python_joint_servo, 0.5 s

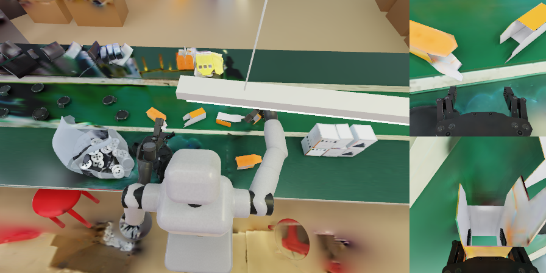R joints 75 24 -62 -29 -47 -39 63, 646 -362 56, 30 -6 -95, 69 70 17, 45. L joints 8 16 -1 -125 -20 61 2, 466 227 85, 80 -12 -58, -16 -99 -1, 72. Camera -158 -42 1140, 49 3 -87, 5 -100 0
right.servo_j([1.314, 0.422, -1.087, -0.506, -0.824, -0.688, 1.095])
right.gripper.move(0.045)
left.servo_j([0.144, 0.283, -0.024, -2.189, -0.341, 1.059, 0.027])
left.gripper.move(0.072)

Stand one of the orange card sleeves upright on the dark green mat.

right.servo_j([1.298, 0.529, -0.938, -0.504, -0.605, -0.807, 1.123])
right.gripper.move(0.041)
